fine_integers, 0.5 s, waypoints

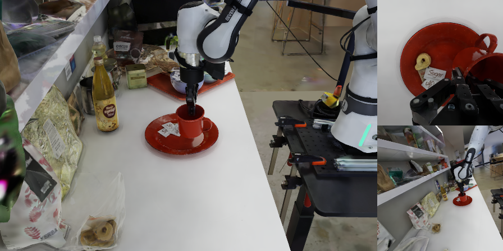R 515 -77 120, -1 0 -100, 11 99 0, 7. Camera 527 891 701, 0 -84 -55, -100 0 0
51486,-7663,12045,-1760,-31304,-46,710

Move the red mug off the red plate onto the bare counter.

51982,5670,11435,-1738,-31306,-43,2
